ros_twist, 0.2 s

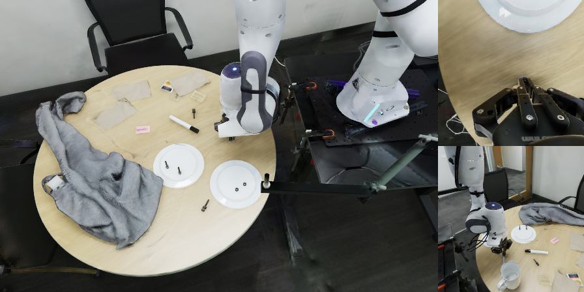R 401 -67 24, -1 0 -100, 100 -7 -1, 12. Camera 546 524 925, -9 -53 -85, -99 16 0

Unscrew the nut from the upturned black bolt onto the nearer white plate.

twist: {linear: {x: 0.000, y: 0.000, z: 0.000}, angular: {x: 0.00, y: 0.00, z: 0.10}}
gripper: {position: 0.000}
